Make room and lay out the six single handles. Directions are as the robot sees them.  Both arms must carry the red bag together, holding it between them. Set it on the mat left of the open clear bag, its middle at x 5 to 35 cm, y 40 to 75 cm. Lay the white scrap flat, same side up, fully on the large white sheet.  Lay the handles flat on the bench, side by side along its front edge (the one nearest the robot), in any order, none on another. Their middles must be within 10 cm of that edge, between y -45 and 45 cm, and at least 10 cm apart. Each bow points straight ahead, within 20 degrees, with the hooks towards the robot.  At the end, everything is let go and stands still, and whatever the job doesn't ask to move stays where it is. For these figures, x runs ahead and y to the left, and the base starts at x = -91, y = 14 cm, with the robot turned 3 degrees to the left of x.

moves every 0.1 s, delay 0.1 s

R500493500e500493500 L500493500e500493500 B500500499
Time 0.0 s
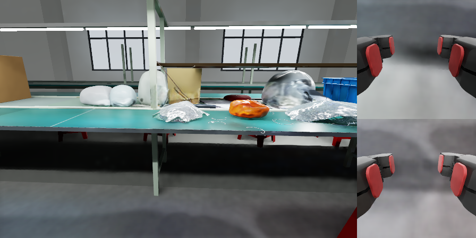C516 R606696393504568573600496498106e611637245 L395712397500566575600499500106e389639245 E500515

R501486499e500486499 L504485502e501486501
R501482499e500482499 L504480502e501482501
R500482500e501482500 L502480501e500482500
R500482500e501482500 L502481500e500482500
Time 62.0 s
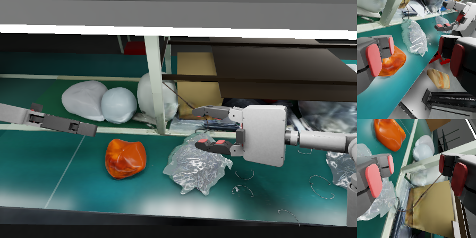C546 R526628354420534549501419559106e611636251 L425622346586549513546433442106e339589267 E500546

R519496502485514525500 L513490500486492493500
R519496502484514525500 L513490500486492492500
R519496502484514525500e484500454 L513491499485492492500
R520496503484515525500e485497453 L513491500485493493500
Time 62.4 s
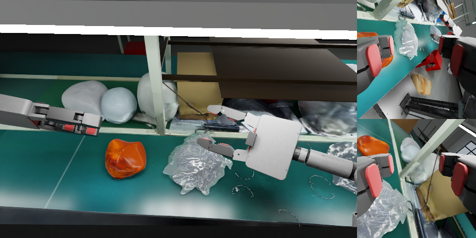C546 R534627355422517560541442570106e602639232 L431618346590542514544418464106e339591266 E500546

R521496503484515525500 L513489500486493493500
R520496502484514525500 L514489500486492492500
R521496503484514525500e482491460 L514490499485492492500
R521496503485514524500e485488460 L514490500485492493500
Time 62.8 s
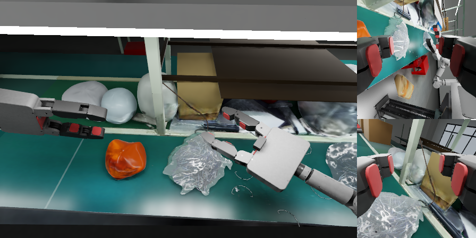C546 R542626357432505573571480568106e594638216 L437615346592535516537408487106e339594264 E500546

R515498502489511517500 L510492500490494495500
R509499501493507511500 L506495500494496497500e502507496
R504499500497503505500e505496489 L502498500497499498500e503505500
Re513499494
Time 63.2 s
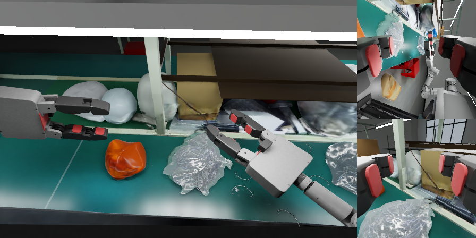C546 R547625357440502580580501560106e589635207 L439613346593532518532405500106e339595261 E500546

hold
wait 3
B495497500
B491494500
B487492500
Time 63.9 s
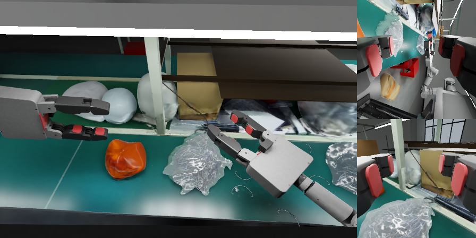C546 R547625357440502580580501560106e592635205 L439613346593532518532405500106e339596261 E500546

B484490500
B483489500
B483489500
B483488500
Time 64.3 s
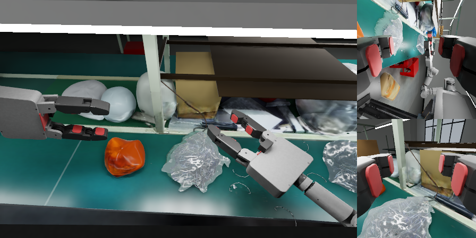C546 R545621361440502580580501560106e590631209 L437609350593532518532405500106e337592265 E500546

B483488500
B483488500
B483488500
B483489500
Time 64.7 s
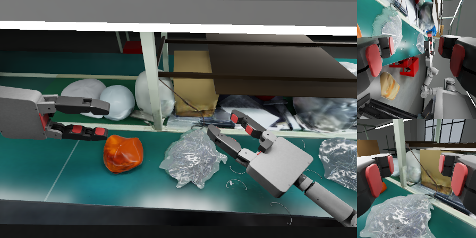C546 R542621359441502581581501559106e584631207 L433609349593532517532405499106e332591266 E500546

B483489500
B483489500
B483489500
B483489500
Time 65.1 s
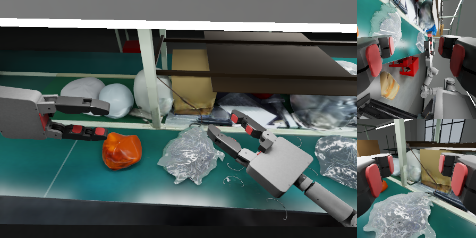C546 R544620361440502580580501560106e588630209 L436608349593532518532405500106e336590264 E500546

B483488500
B483488500
B483488500
B483488500
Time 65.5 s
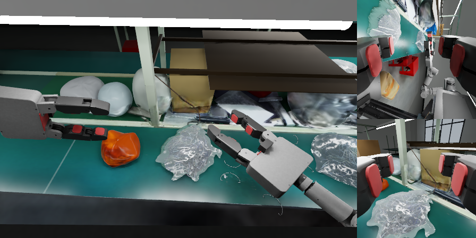C547 R544621360439502579579501561106e590630208 L436608348593532519532405500106e337591263 E500546

B483489500
B483489500
B483489500
B483489500
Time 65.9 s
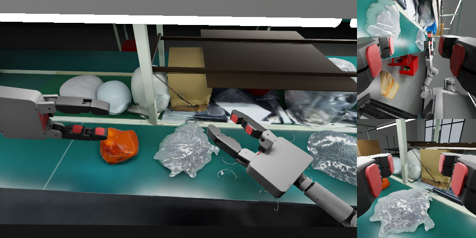C545 R547621363441502581581501559106e589631211 L438609354593532516532405499106e337591271 E500546

B483489500
B483488500
B483488500
B483488500
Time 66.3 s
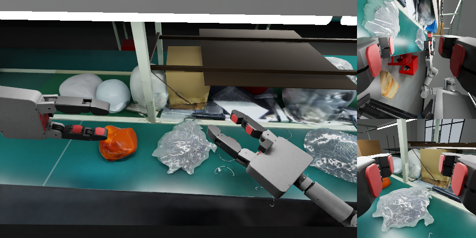C547 R542623358440502580580501560106e586633206 L434611348593532517532405499106e333593264 E500546

B483488500
B483489500
B483489500
B483489500
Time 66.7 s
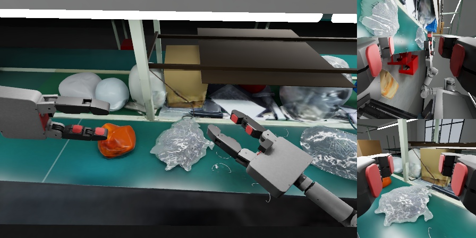C546 R545622360440502580580501560106e589632208 L437610350593532517532405499106e337593265 E500546

B483489500
B483489500
B483488500
B483488500
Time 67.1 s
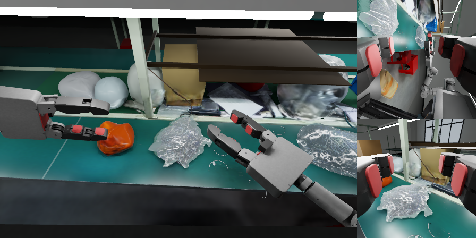C546 R544622362440502580580501560106e589631210 L436609351593532518532405500106e336592266 E500546

B483488500
B483488500
B483489500
B483489500
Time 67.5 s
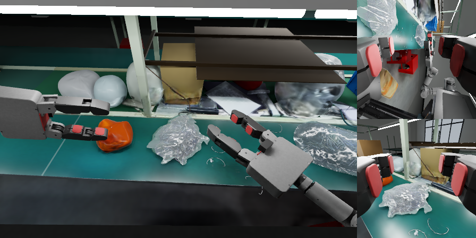C546 R542619358440502580580501560106e586629206 L434607348593532517532405499106e334590264 E500546

B483489500
B483489500
B483489500
B483488500
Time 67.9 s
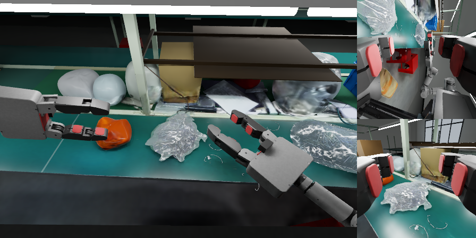C546 R542620360440502580580501560106e585630208 L434608350593532517532405499106e333590266 E500546

B483488500
B483488500
B483489500
B483489500
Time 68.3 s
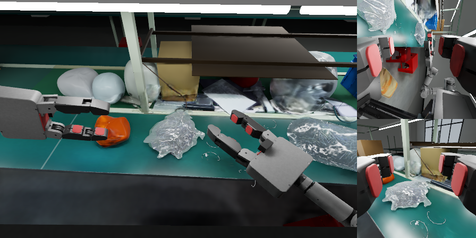C546 R545622360439502579579501561106e590632209 L437610348593532518532405500106e337593263 E500546

B483489500
B483489500
B483488500
B483488500
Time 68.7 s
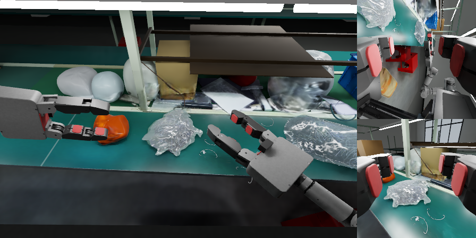C547 R544623358440502580580501560106e589633206 L436611347593532518532405500106e336593262 E500546

B483488500
B483489500
B483489500
B488491500
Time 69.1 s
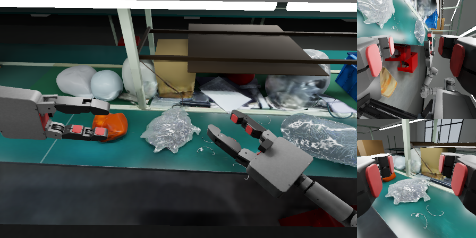C547 R544623358440502580580501560106e587633206 L436611348593532517532405499106e335593264 E500546

B492494500
B496496500
hold
hold
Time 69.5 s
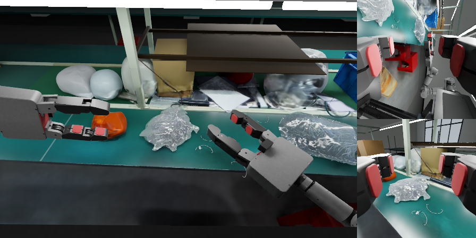C546 R543619364439502579580501561106e589630213 L435607353593532518532405500106e336591268 E500546

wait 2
R500506500e501507501 L500506500e499506499
R500513500e501514501 L500513500e499513499
R500518500e501518501 L500518500e500519499
R500519501e500518501 L501518500e500519499
R500518501e500518501 L500518500e500519499
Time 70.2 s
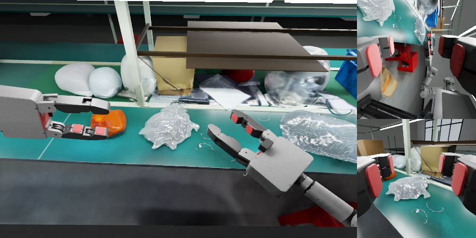C546 R546620362440502580580501560106e591631210 L439608351593531518532405499106e338591266 E500546

R500518500e500518501 L500519500e500519499
R500518500e500518500 L500519500e500518499
R500518500e500518501 L500518500e500518499
R500518500e500518501 L500518500e500518499
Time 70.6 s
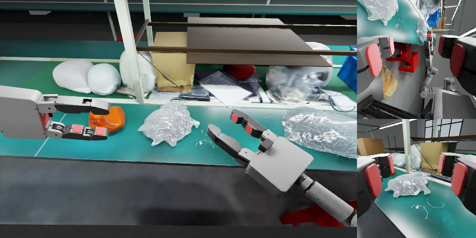C547 R540623359440502580580501560106e585634207 L433611348593531518532405499106e332594264 E500546

R500519500e501518501 L500518500e500519499
R500519500e501518501 L500518500e500519499
R500518500e500518501 L500518500e500518499
R500518500e500518501 L500518501e500518499
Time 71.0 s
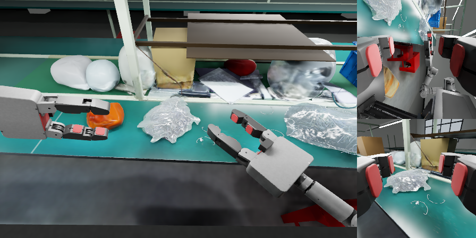C546 R542623361440502580580501560106e586633209 L434611351593531517532405499106e333594267 E500546

R500518500e500518501 L500518501e500518499
R500518500e500518501 L500518500e500519498
R500518500e501518501 L500519500e500519498
R500518500e501518501 L500518500e500519498
